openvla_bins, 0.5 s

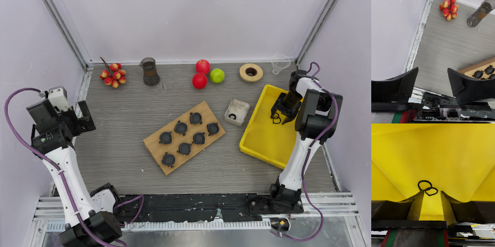R 432 -23 1080, 4 42 91, 84 48 -26, 50. L -379 3 813, -19 -33 92, 95 -29 9, 84. Camera 951, -2 -50 -87

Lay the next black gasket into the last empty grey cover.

128 128 127 127 129 127 89 128 128 128 128 128 128 255
